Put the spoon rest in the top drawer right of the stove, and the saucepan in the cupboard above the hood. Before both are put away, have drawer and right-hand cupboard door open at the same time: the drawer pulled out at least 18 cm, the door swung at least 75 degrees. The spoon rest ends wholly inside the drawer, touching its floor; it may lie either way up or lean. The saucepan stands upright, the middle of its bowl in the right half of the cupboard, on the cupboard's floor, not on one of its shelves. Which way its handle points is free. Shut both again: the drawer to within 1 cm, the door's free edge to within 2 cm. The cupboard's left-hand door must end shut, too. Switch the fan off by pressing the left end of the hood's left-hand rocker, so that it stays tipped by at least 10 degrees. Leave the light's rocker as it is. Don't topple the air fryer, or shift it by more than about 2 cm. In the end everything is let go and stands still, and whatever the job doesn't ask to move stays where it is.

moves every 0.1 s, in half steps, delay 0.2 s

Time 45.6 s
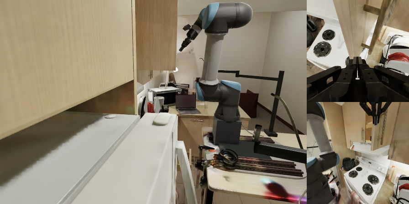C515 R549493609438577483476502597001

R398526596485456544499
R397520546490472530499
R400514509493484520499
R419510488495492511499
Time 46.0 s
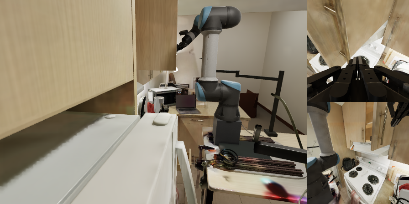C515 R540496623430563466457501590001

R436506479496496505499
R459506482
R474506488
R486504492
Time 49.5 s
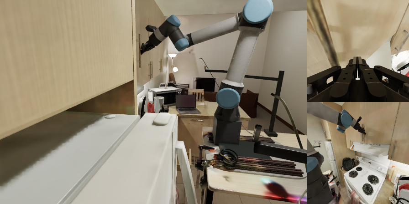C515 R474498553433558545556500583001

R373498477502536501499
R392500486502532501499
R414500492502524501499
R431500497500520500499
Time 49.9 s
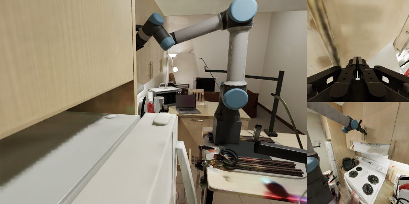C515 R457498549442558557570500572001

R448500500500514500499
R463500500500510500499
R476500502500506500499
R486502502
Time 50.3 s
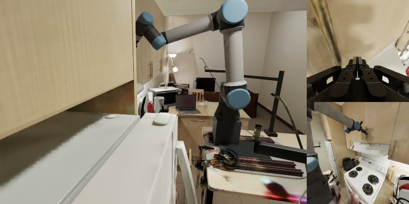C515 R448497548447557562576500565001

R492502501
R494502501
R496500502
hold
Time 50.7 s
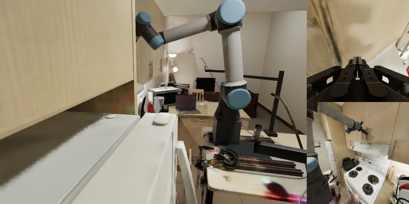C515 R446498548448557563577500564001

R510502500500498500499
R521504498502494501499
R540522507505480504499
R557538517507466507499
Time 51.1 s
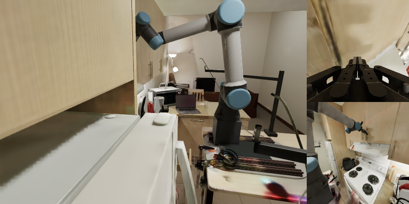C515 R446498548448557563577500564001

R553570546509446514499
R545598570511430518499
R534620589514416525499
R528634602516408526499
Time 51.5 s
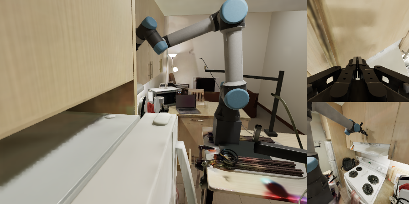C515 R451504551437554555566501575001

R508636597516408529499
R491636590514412528499
R467624573511424525499
R447612556509436521499
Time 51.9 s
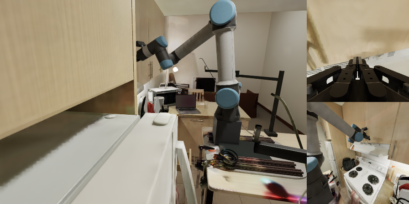C515 R452521563415544529533502594001

R447588538505452516499
R451566526503464512499
R467542515503478507499
R480524510502488504499
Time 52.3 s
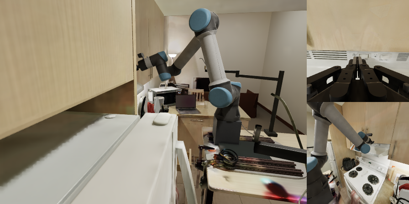C515 R446532569408537509510501599001

R491512506500494503499
R496504505
R499500504
R502498504
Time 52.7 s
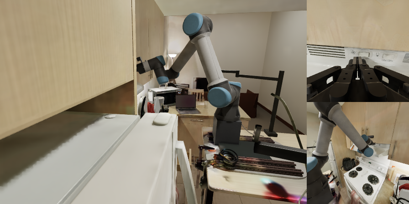C515 R443537570406535503503501600001

R502498504
R503498502
hold
hold
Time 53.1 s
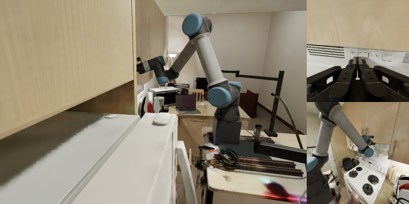C515 R443536570406534502503501600001

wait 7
R498500499
R496500499
R494500498
R492500497
R492502497
R490502497
R490504497
R488506499
R488506499
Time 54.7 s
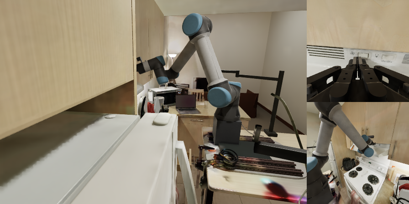C515 R443536570406534503503500600001

R488508499
R490508500
R490508500
R490508500
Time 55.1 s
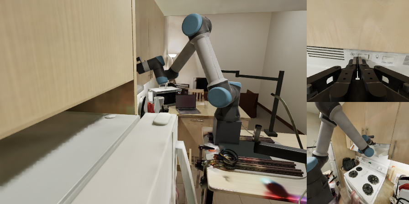C515 R441536570406534503503500600001

R490506500
R491506499
R491506499
R491508499
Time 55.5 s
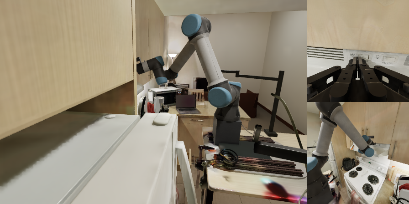C515 R441537570406534503503500600001

R491508499
R500500500
R500500500
R503500500
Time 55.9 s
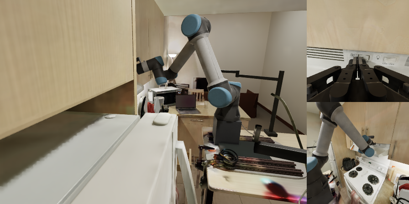C515 R440537570406534503503500600001

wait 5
R512496501
R523492499
R560484496
R593476491501502498499
R632490475501504488499
R662504457500506480499
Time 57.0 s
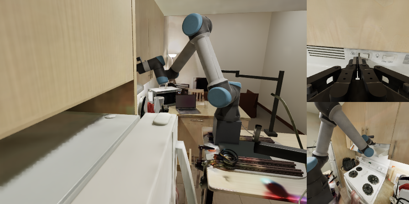C515 R445536570406534502503501600001

R684528441500508470499
R696548427498510462499
R689580420498510459499
R677606416497510456499
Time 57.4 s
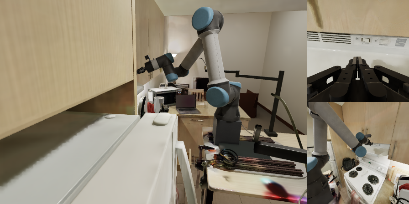C515 R461536566409541504505500600001

R645642420496510458514
R618670423496508458511
R585698428495508459519
R561716430495508459519
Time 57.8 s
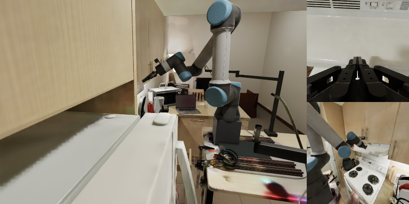C515 R482547556418556508509500600002

R545730431495506459515
R535738431495506459517
R527740433494506461518
R523742435495506462517
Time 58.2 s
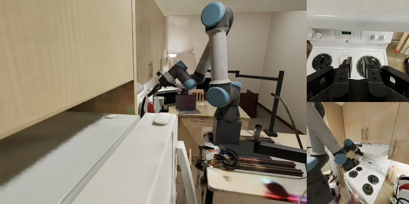C515 R491575547430571509513500599021

R509738437495506462519
R496734440494504464517
R477728446496504465516
R459722451495502466515
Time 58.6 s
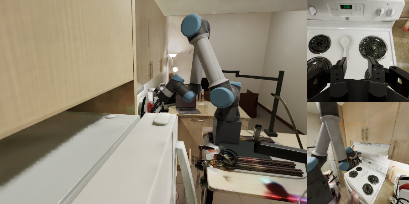C515 R493600541441580509515501599038

R437714457496502468510
R422708461496500468510
R400700467497500470508
R384694470497500470508
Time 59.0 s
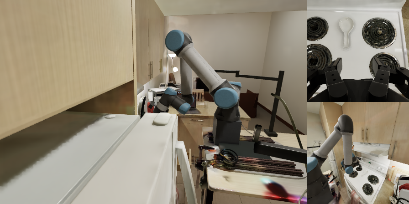C515 R489626536453588508517501599053

R367686475496498472509
R354680476497498473508
R348676478497498473508
R342674479497498473508
